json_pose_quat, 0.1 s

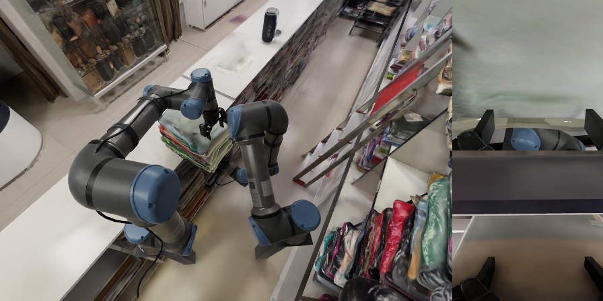R 459 91 323, 57 76 31, -80 60 1, 88. L 408 13 526, -11 -13 -99, 73 -68 0, 88. Camera -197 1 1326, 53 -3 -85, -7 -100 0
{"right": {"position": [0.459, 0.091, 0.323], "rotation": [0.723, -0.261, 0.527, 0.363], "gripper": 0.088}, "left": {"position": [0.408, 0.013, 0.526], "rotation": [0.036, 0.914, 0.398, -0.076], "gripper": 0.088}}

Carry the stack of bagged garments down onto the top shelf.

{"right": {"position": [0.461, 0.075, 0.323], "rotation": [0.723, -0.260, 0.527, 0.363]}, "left": {"position": [0.411, -0.002, 0.524], "rotation": [0.037, 0.913, 0.398, -0.080]}}
